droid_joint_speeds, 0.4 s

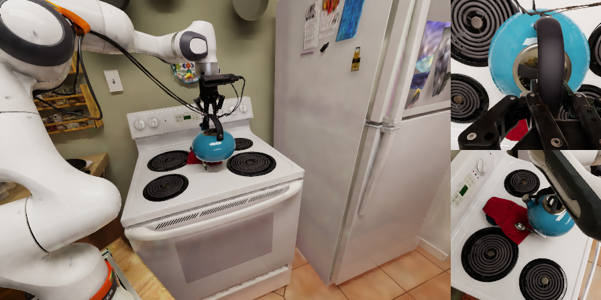R joints -104 -19 104 -94 22 99 -72, 593 127 254, -1 3 -100, -93 36 2, 31. Camera 39 -435 462, 67 60 -43, 64 -77 -9

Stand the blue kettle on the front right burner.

[-0.54, -0.27, 0.19, 0.31, 0.22, -0.10, -0.16, 1.00]
